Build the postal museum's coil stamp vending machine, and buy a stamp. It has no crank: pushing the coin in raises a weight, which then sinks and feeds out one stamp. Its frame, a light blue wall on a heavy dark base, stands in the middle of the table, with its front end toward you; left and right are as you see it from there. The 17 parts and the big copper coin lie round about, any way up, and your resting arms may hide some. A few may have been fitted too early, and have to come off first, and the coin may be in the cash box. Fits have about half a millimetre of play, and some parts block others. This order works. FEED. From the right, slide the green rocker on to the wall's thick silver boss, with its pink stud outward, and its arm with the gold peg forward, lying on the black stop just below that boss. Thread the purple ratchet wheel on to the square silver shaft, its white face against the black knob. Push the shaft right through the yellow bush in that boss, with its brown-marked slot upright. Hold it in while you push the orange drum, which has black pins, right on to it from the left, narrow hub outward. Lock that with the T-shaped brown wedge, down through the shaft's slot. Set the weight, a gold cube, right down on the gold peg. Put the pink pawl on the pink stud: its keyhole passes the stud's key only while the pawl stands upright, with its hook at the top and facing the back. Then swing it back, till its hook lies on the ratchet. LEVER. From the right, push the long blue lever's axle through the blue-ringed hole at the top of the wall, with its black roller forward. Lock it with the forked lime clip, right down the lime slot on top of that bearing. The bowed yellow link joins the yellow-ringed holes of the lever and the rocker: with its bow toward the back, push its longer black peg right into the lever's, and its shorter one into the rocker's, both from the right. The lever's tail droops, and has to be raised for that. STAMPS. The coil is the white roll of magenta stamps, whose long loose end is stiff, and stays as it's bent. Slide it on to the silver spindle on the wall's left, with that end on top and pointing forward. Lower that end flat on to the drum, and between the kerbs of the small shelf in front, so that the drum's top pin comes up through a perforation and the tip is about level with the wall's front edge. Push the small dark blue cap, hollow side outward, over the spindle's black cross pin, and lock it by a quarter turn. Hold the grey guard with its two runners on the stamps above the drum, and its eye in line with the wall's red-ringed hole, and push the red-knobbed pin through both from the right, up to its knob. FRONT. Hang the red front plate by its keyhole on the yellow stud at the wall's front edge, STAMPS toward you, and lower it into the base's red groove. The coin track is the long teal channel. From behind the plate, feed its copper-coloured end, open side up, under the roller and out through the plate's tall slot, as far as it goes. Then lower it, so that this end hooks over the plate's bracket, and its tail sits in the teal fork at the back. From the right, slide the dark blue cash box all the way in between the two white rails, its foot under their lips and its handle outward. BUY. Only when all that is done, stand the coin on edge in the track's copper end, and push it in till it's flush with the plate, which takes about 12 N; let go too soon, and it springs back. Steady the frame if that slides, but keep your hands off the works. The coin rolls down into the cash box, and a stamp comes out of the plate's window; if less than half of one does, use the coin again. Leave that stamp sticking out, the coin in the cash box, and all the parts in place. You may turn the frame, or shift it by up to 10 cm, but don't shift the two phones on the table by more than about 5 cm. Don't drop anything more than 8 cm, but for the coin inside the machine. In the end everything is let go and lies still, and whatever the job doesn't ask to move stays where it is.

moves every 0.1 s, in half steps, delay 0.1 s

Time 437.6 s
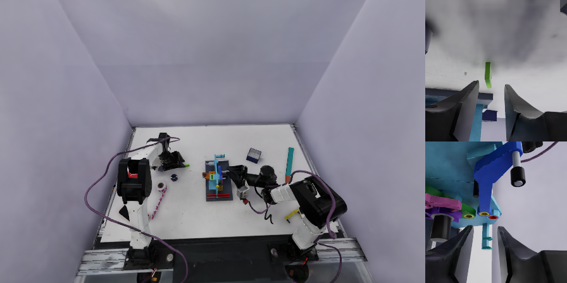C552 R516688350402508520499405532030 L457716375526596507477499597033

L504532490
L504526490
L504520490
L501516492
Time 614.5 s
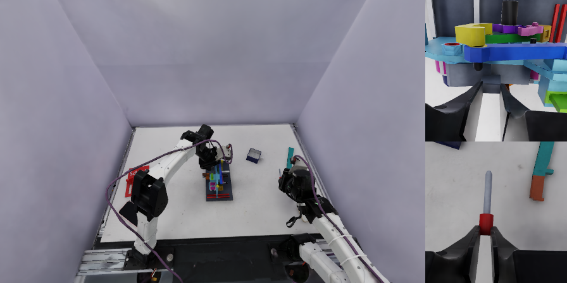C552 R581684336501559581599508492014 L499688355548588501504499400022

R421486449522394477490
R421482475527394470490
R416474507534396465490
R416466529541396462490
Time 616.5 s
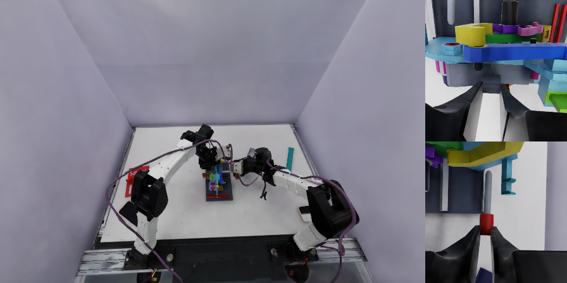C552 R526694366421548539495432573014 L499688355548588501504499400022

R482478501509490508490
R482478501507490507490
R484480499507490507490
R486484498505492507490
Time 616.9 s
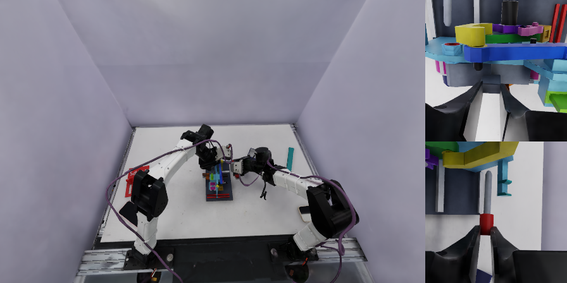C552 R526692367420546539495431572014 L499688355548588501504499400022

R488492496503494505490
R495498495
R497502495
R499504496
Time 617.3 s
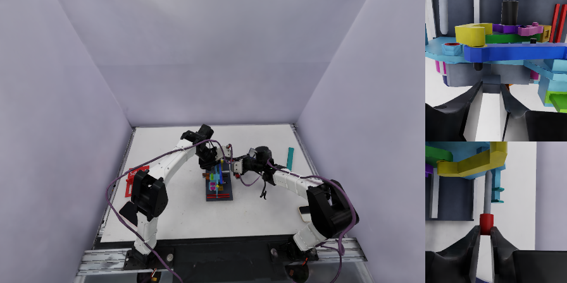C552 R524690367418543538495429570014 L499688355548588501504499400022

R501506496
R501506496
R501506496
R501506496
R503506496
R502506498
R502506498
R502506498
R502506498
R502506498
R502506498
R502506498
R502506498
R502504498
hold
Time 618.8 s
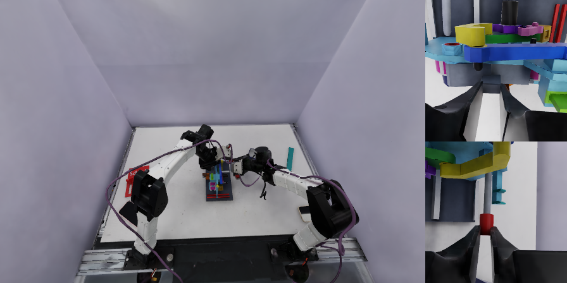C552 R524691366418543537495429570014 L499688355548588501504499400022

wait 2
R504500503502500500490
R506500503506500503490
R504500503508498503490
R504496503511496506490
R501488506513494506490
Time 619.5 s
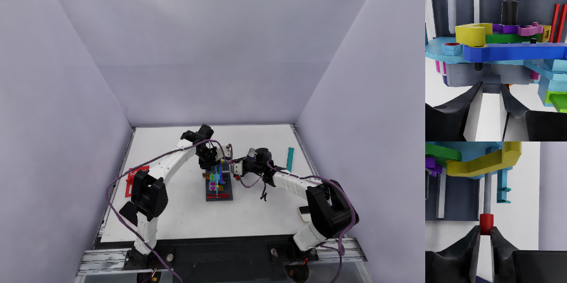C552 R524692365418543537494429570014 L499688355548588501504499400022

R499486506515494508490
R495486505515492508490
R497486506515492508490
R497486506515492508490
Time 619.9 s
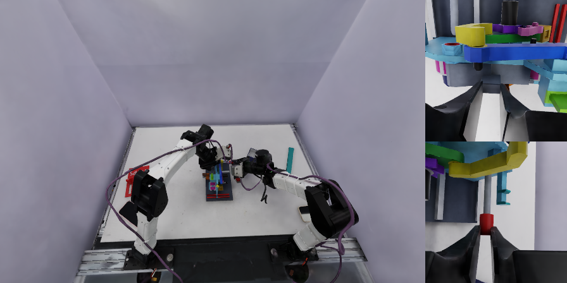C552 R524693365417540538494426567014 L499688355548588501504499400022

R499484506515492508490
R495484503513492508490
R491486503511494508490
R493486505509494506490
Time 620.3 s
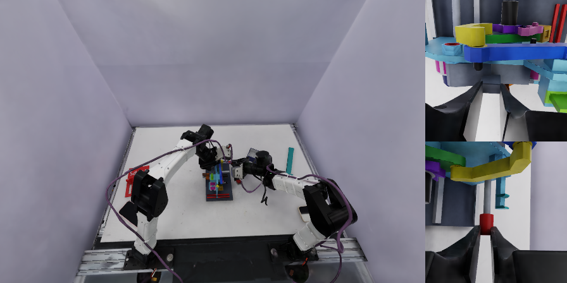C552 R523692365415537537494423563014 L499688355548588501504499400022

R495488503507496505490
R497488504505496505490
R497488504505496505490
R497490504504496503490
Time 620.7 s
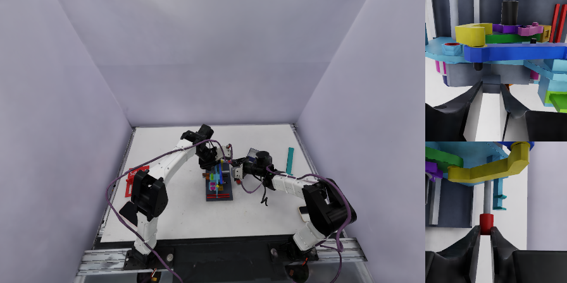C552 R523692365414536538495422562014 L499688355548588501504499400022

R500490502
R498492502
R498492502
R499492504
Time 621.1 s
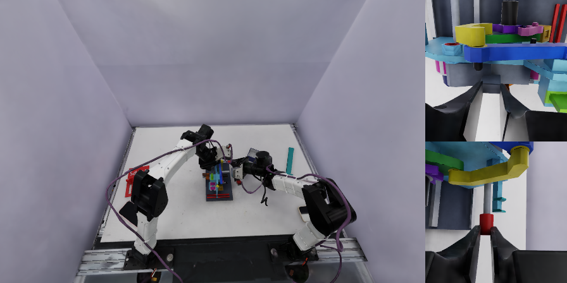C552 R522692365414535536494421561014 L499688355548588501504499400022

R499492504
R499492504
R499492504
R499494504
R499494504
R499494504
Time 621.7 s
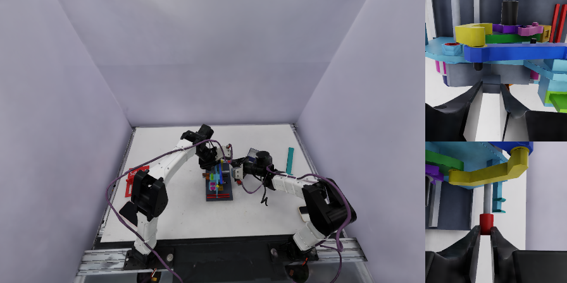C552 R522692365413535536494421561014 L499688355548588501504499400022

R499494504
R499494504
R500496502
hold
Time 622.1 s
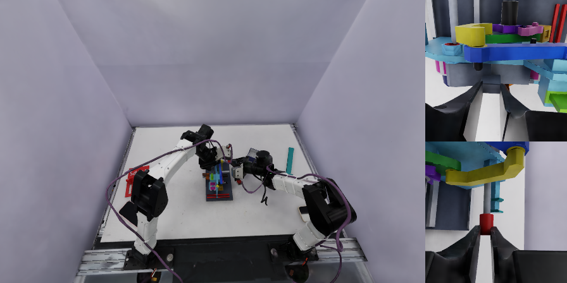C552 R522691365413534536494421561014 L499688355548588501504499400022

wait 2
R506500503500502500490
R509502506
R509500506
R507502505
R505502505
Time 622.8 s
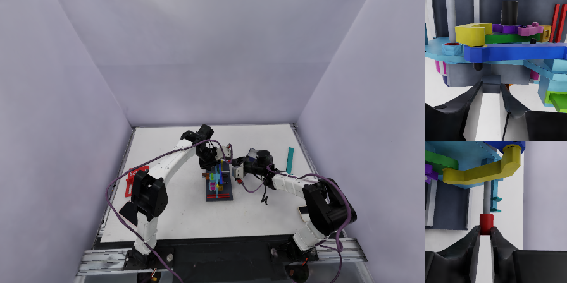C552 R522690366413534536494421560014 L499688355548588501504499400022

R504502503
R504502503
R504504503
R504504503
R504504503
R504504503
R502504500
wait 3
R496502497
R492502497
R490502496
R488500496
R490502498
R488500498
R486500496
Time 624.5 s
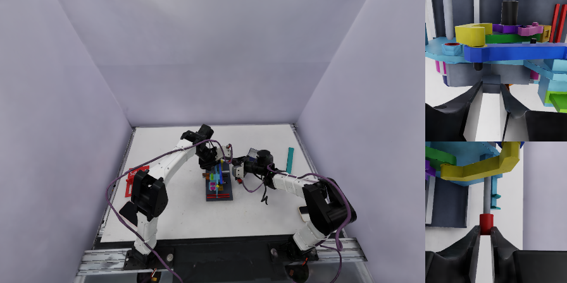C552 R523691366414534537495420560014 L499688355548588501504499400022

R485498495
R483498495
R484496497
R484496497
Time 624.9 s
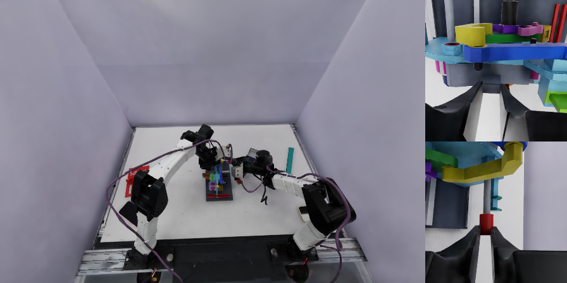C552 R522691366414534537494420560014 L499688355548588501504499400022

R488496498
R488496498
R488496498
R488496498
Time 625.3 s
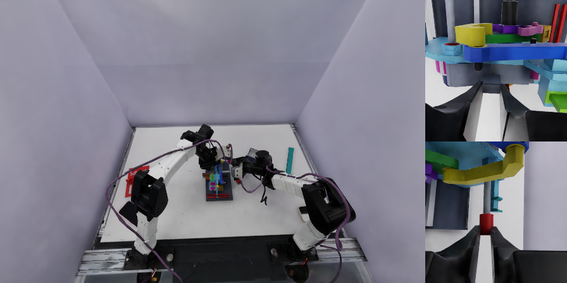C552 R522691366414535537494420560014 L499688355548588501504499400022

R490496496
R490496496
R490496496
R490494496
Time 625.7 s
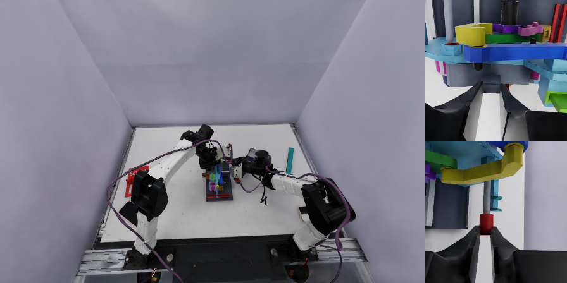C552 R522691366415535539495421561014 L499688355548588501504499400022

R491494494501496504490
R491494494502496502490
R499494496503494505490
R504494499503494505490
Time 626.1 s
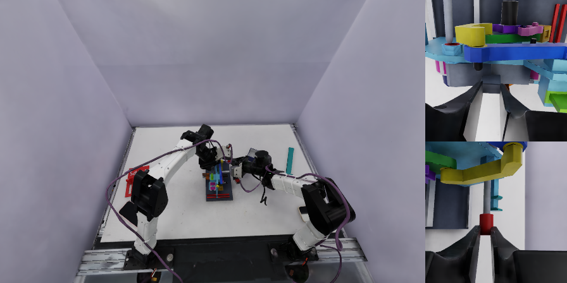C552 R522691366415535539496421561014 L499688355548588501504499400022

R505494497503494505490
R511494498503492505490
R515494496503492507490
R515494496503490507490
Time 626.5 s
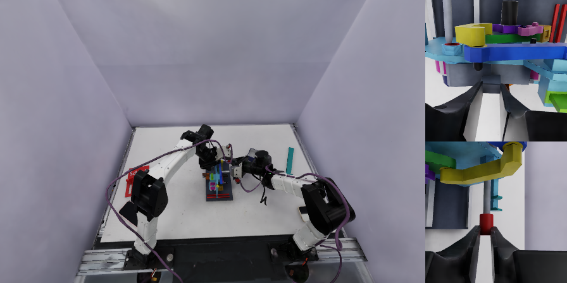C552 R522691367415535539496421561014 L499688355548588501504499400022

R511494494501490506490
R504498490501490504490
R500500488502492502490
R502502490500494502490
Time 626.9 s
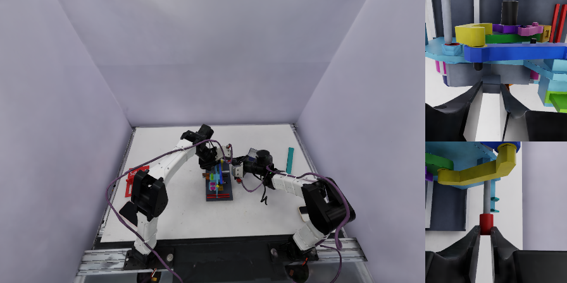C552 R522690367413532537496421561014 L499688355548588501504499400022

R503502492
R505502493
R505502493
R505502493
R505502493
R503502492
R503502492
R503504492
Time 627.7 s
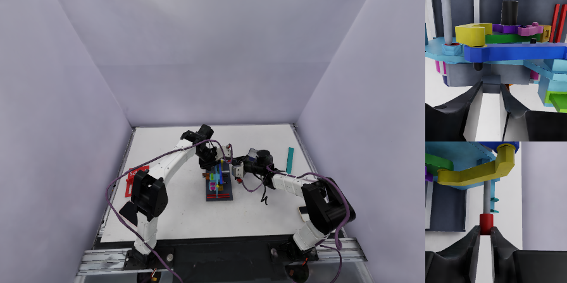C552 R522690366412532536496421561014 L499688355548588501504499400022

R505504497
R505504497
R503504496
R503502496
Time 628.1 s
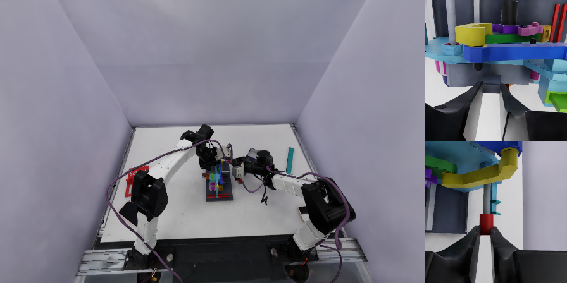C552 R522690366412531535496421561014 L499688355548588501504499400022

R503502496
R501502496
R501502496
R500502498
R500502498
hold
R500504498
R500502498
hold
R500504498
R500504498
R502502498
R500502498
R498502498
R494502499
R494502499
R496502501
R493504503
R491504503
R491504503
R491502503
R491502503
R491502503
R491504503
R491502503
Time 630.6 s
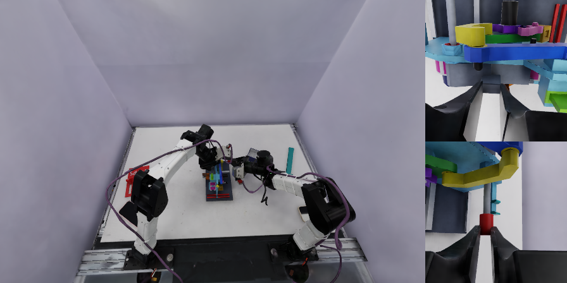C552 R522690365412531535496420560014 L499688355548588501504499400022

R491502503
R493502503
R495500503
hold
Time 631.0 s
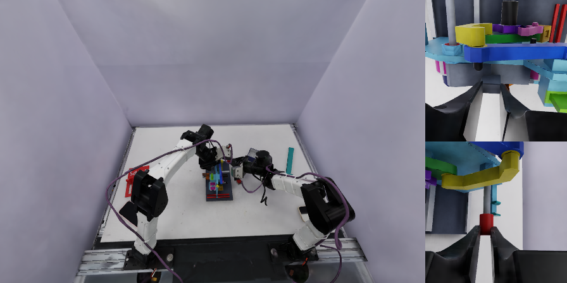C552 R521690366412532536496420560014 L499688355548588501504499400022

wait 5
R498502500
R492502499
R486502498
R482502499
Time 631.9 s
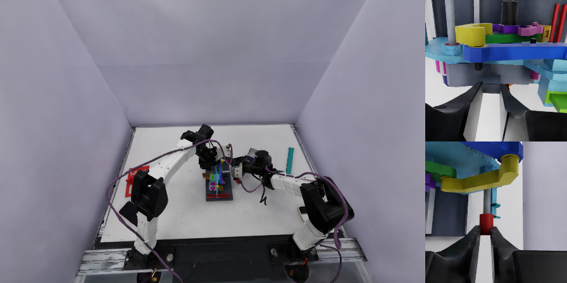C552 R520690366412532535496420560014 L499688355548588501504499400022

R482502499
R484502497
R488502498
R490502498
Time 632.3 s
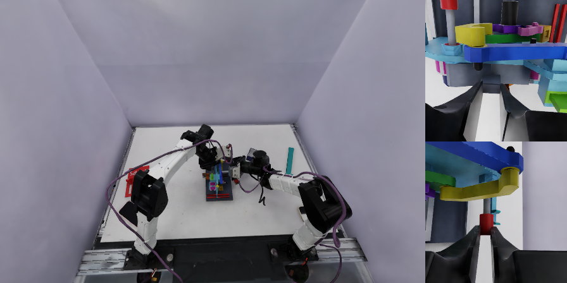C552 R518690366412531535496420560014 L499688355548588501504499400022

R488502498
R488502498
R486502498
R484502497
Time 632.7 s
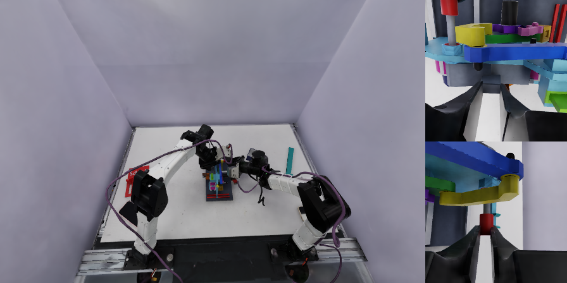C552 R516690366412531535496420560014 L499688355548588501504499400022

R482502497
R480502499
R482502499
R484502497
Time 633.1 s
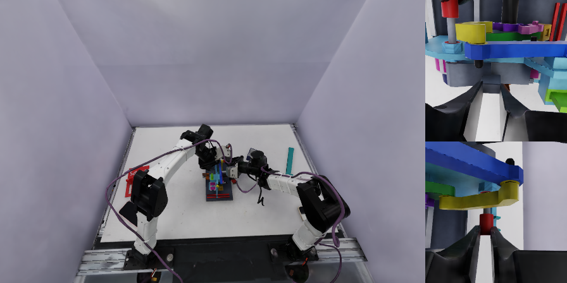C552 R515691366412532535496421561014 L498688355548588501504499400022

R488500498 L506500499
R488500498 L506500499
R488500498 L506500499
R488502498 L506500499
R488502498 L506500501
R488502498 L506500501
R488500498 L506500501
R488500498 L506500501
R488500498 L506500501
R488502498 L506500501
R488502498 L504500501
R488502498 L504500501
R488500498
R496502499
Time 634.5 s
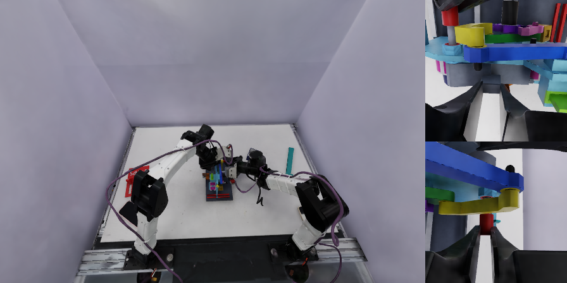C552 R514691365412531535496421561014 L499688355547588502504500400022

hold
hold
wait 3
R502502498500500500514
R502502498500500500509
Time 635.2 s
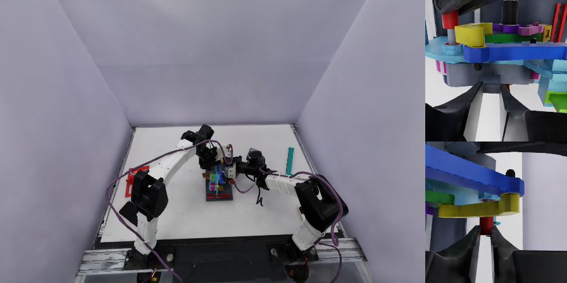C552 R513691365412531536496420560014 L499688355547588502504500400022

R502502498500500500508
R511496506
R513496508
R513496508
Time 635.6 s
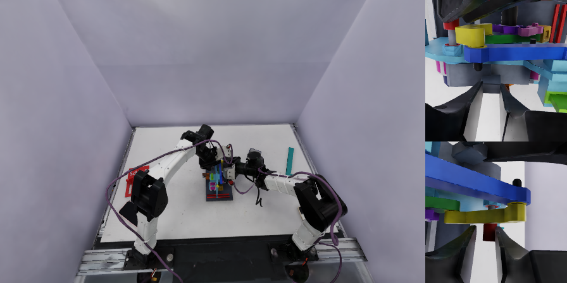C552 R512691364411532534495421561023 L499687355548588501504500400022

R511496506
R507496505
R517498507
R527498508500504500500
R531498507
R530496505
R518492499504498501478
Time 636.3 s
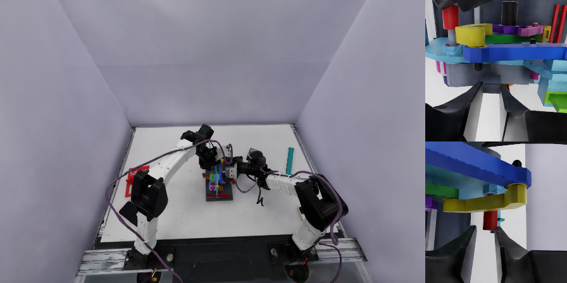C552 R515692365412532535496422562023 L499687355548588501504499400022

R512490498506494503478
R509486497510490504487
R504484499512490504500
R502484498512488504500
